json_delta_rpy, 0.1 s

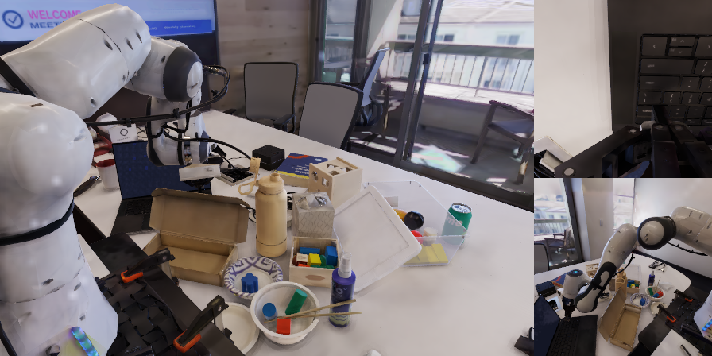R 566 488 47, 15 24 -96, -85 53 0, 0. Camera -17 -467 638, 63 63 -45, 70 -71 -2

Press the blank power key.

{"arm": {"position": {"x": 5.3, "y": 6.1, "z": -0.3}, "rotation": {"roll": 0.7, "pitch": -0.5, "yaw": 0.0}}}
